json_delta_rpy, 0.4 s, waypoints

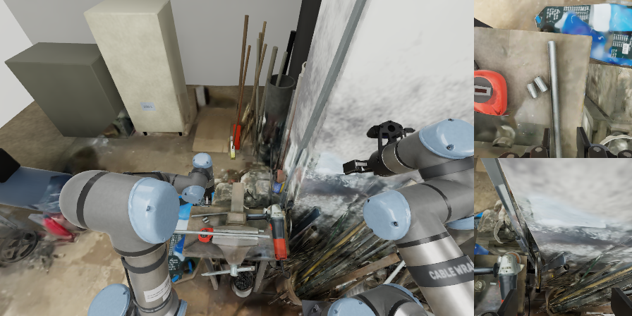R 372 -392 545, 45 0 -89, 3 -100 1, 88. L 478 144 134, 0 0 -100, 99 11 0, 28. Camera -73 -21 1079, 67 3 -74, 6 -100 1

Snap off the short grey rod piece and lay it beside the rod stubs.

{"left": {"position": {"x": 16.6, "y": 1.2, "z": 101.8}, "rotation": {"roll": 0.0, "pitch": -0.1, "yaw": 0.0}}}
